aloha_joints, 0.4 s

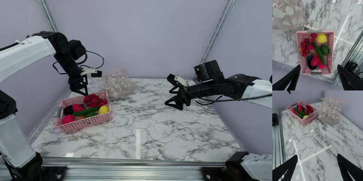R joints 28 72 60 -33 -26 -23, 272 -170 224, 35 69 -63, 89 -46 -1, 92. L joints -18 105 112 -90 8 51, 330 264 229, 8 -17 -98, -94 -35 -1, 94. Camera -90 2 574, 76 -1 -65, 0 -100 2
[-0.321, 1.839, 1.954, -1.563, 0.146, 0.884, 1.00, 0.494, 1.252, 1.042, -0.577, -0.461, -0.403, 0.98]

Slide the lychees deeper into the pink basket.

done
